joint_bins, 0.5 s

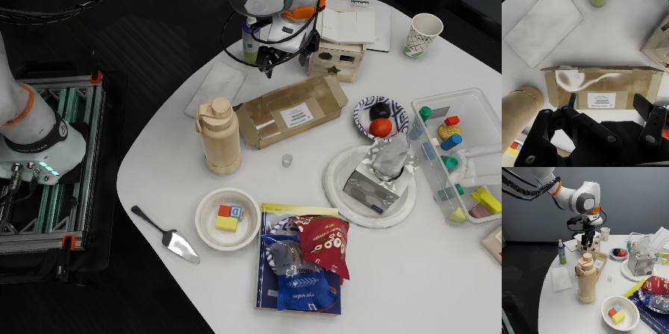R joints 20 19 -10 -115 9 132 72, 586 129 184, -3 8 -100, 93 36 0, 87. Camera 468 -476 909, 3 43 -90, 100 -6 0

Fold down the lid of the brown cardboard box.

done
